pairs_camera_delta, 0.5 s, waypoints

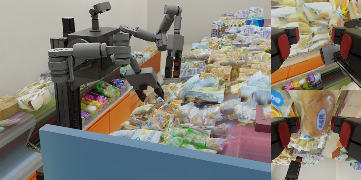R 117 54 2117, 35 58 74, -92 6 39, 106. L 257 -98 2233, -9 99 10, -56 3 -83, 106. Camera 880, 0 -94 -34

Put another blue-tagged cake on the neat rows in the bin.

R: position x=+0 y=+0 z=+0 grip=-31 | L: position x=+0 y=+0 z=+0
